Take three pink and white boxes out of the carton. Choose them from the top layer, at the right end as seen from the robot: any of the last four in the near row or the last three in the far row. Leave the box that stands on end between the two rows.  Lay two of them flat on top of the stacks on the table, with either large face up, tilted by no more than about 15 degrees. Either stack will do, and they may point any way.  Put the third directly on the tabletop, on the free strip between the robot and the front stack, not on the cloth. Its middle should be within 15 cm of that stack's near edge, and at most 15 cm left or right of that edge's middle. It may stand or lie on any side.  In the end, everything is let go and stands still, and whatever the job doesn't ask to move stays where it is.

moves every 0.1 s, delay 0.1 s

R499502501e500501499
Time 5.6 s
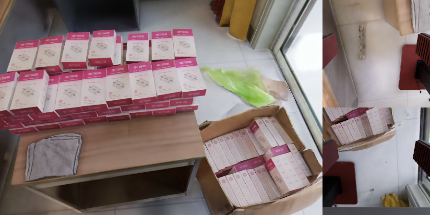C556 R608600305499600504600501496087e632569256 L384601294501600501600499495087e356573255

R496508505501499501500e499504496
R493516509502498502500e499508492
R490524513502497503500e498511488
R488532516503496503500e497514485
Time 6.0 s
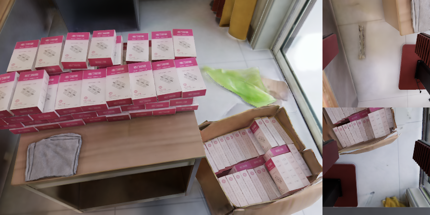C556 R606604308497600506600503498087e631571254 L384601294501600501600499495087e356573255

R486539517504496503500e497517480
R485546517504495504500e497519477
R485551516504495504500e496520474
R484555516505496504500e496520471
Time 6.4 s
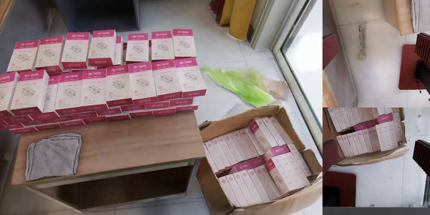C556 R601621317492599512600507505087e630578245 L384601294501600501600499495087e356573255

R485558513506496503500e495520468
R486561509506495502500e495520465
R488562505506495502500e495518464
R489562501507496502500e494517462
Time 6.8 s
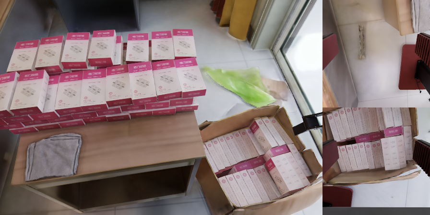C556 R596645323488597521599509513087e627586232 L384601294501600501600499495087e356573255

R491560498507497501500e494515461
R492558494507497501500e493512462
R493554490507496500500e493510463
R494550487506497499500e493508464
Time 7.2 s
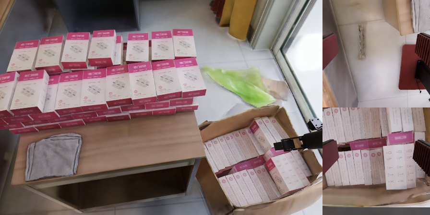C556 R593670323486594531598508520087e624592217 L384601294501600501600499495087e356573255

R494544485506497499500e494506467
R495538484506497499500e494504469
R496532485506498499500e494503472
R496527485504498500500e495502476
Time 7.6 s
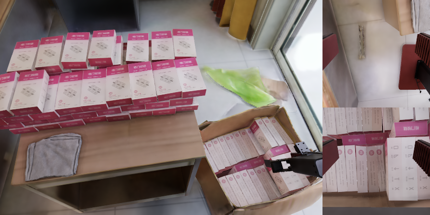C556 R592688318487591539597503525087e621595204 L384601294501600501600499495087e356573255

R497521487503498500500e496501482
R498514491503499500500e497500486
R498507494e498500491
R498502497e499500497
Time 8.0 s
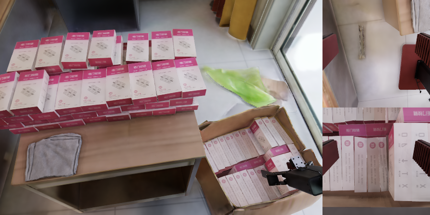C556 R591696313487589543596500528087e619595197 L384601294501600501600499495087e356573255

R498500500
R498499501
R498499501
R498499501
R498499501
hold
R498505500500500500495
R498511500500500500495
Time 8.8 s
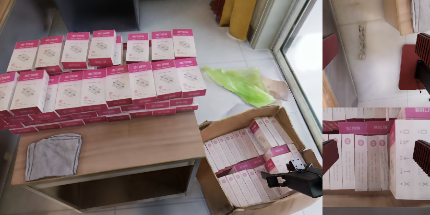C556 R591697312487589543596500528087e619595196 L384601294501600501600499495087e356573255

R498514500500500500494
R499515500
R499512500
R499510500
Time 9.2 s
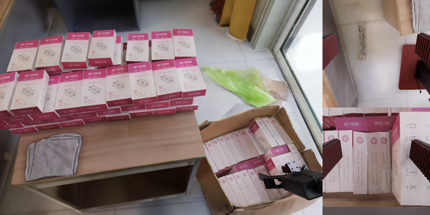C556 R591702312488589543596500528081e617596197 L384601294501600501600499495087e356573255

R499511500
R494507498
R489502496
R490501496
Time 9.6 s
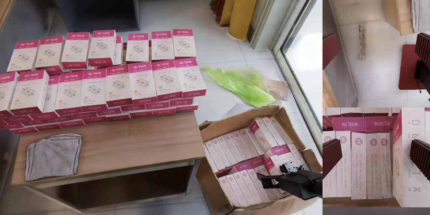C556 R590704314488589544596499528081e616596198 L384601294501600501600499495087e356573255

R489501495
R490501495
R490502495
R494502496
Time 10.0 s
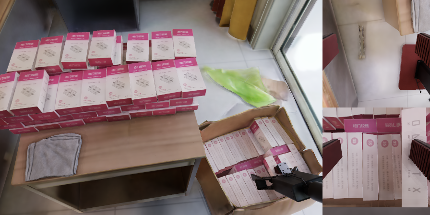C556 R585704312487589544596500528081e613596197 L384601294501600501600499495087e356573255

R494501497
R494501497
R494501497
R494500497
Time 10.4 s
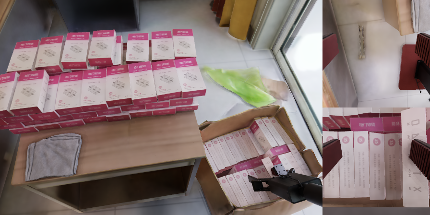C556 R582705311487589544596500528081e611596197 L384601294501600501600499495087e356573255

R494500498
R497500499
R497495499
R496489498
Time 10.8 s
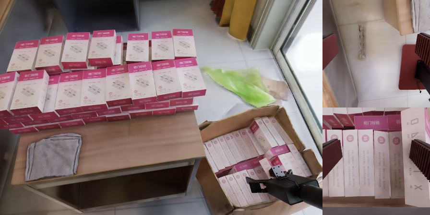C556 R580705310487589543596500528081e610597196 L384601294501600501600499495087e356573255

R496486498
R498491499
R499497500
hold
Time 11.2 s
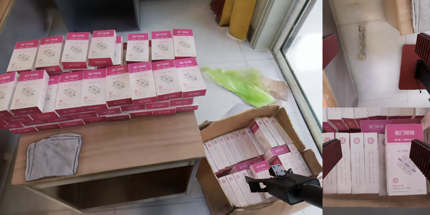C556 R578701310487589543596500528081e610597195 L384601294501600501600499495087e356573255

Re505499502
Re505499502
hold
hold
